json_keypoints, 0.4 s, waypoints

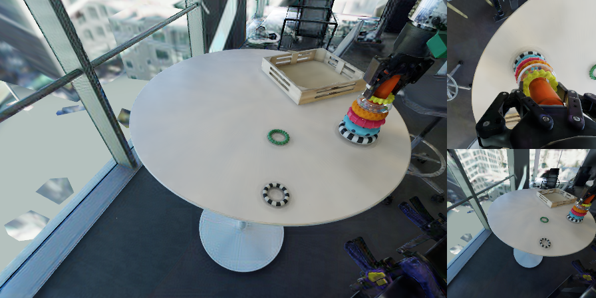R 507 -93 137, 5 3 -100, 33 94 5, 64. Camera 276 493 443, 60 -33 -73, -48 -88 1
{"arm": {"points": [500.7, -96.1, 256.6, 493.1, -132.3, 134.9, 521.3, -52.8, 138.8]}}

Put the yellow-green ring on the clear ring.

{"arm": {"points": [500.5, -96.2, 255.5, 499.0, -116.1, 134.6, 515.7, -69.0, 137.0]}}
